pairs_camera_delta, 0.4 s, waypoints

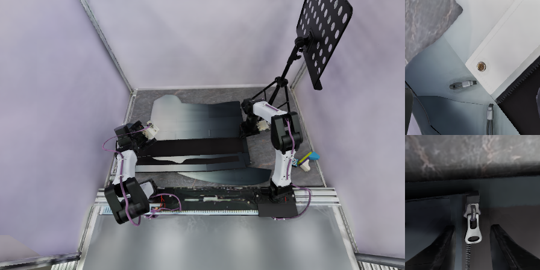R 233 6 1042, 6 60 80, 8 80 -60, 24. L -324 -4 962, 20 -41 89, 61 76 22, 83. Camera 944, -3 -50 -87

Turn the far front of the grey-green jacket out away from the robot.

R: position x=-3 y=-1 z=+3 rotation rx=+0.2 ry=-0.1 rz=-0.4 grip=-1 | L: position x=+10 y=+7 z=+1 rotation rx=+9.2 ry=-3.6 rz=+22.1 grip=-6
